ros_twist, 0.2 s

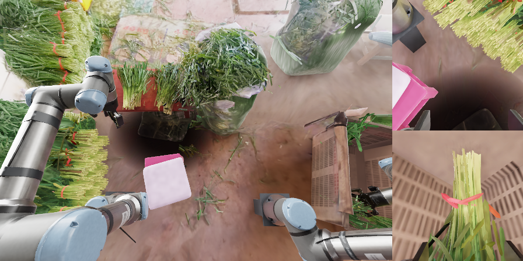R 21 -869 183, -27 63 -73, -91 -42 -2, 88. L 391 408 510, -25 24 -94, 68 73 0, 88. Camera 71 9 1229, 36 0 -93, 1 -100 0

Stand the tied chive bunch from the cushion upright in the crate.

right_twist: {linear: {x: 0.004, y: -0.012, z: 0.002}, angular: {x: 0.00, y: 0.00, z: 0.00}}
right_gripper: {position: 0.088}
left_twist: {linear: {x: 0.000, y: 0.000, z: 0.000}, angular: {x: 0.00, y: 0.00, z: 0.00}}
left_gripper: {position: 0.088}
